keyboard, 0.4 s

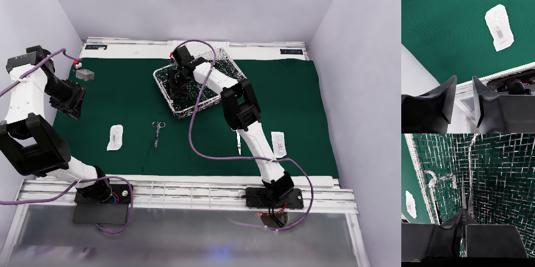R -141 840 608, -63 76 14, 76 57 32, 0. L -442 707 436, 8 98 17, 91 0 -42, 28. Camera 869, 0 89 45, 100 0 0

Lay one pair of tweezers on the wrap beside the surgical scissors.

R> r2
